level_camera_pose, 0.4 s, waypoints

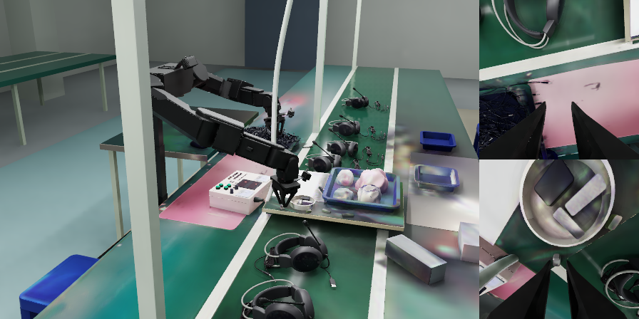R 157 723 1528, -4 100 8, 48 9 -87, 24. L 182 654 2148, 23 96 -13, -50 0 -87, 40. Camera 812, 0 34 94, 100 0 0
R539681632496600508548509413024 L546664787523596487450500413040

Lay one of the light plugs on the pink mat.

R539683632495600508548509413026 L546664787523597487450500413040
